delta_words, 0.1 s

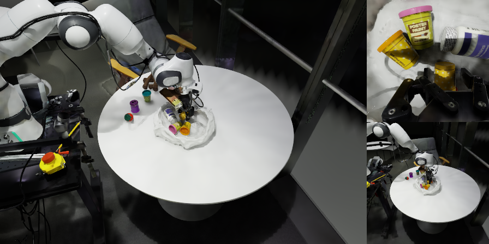R 0 874 937, 0 100 0, -58 0 81, 62. Camera 901, 0 70 71, 100 0 0

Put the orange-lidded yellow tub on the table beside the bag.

R right 0 tipaway 0
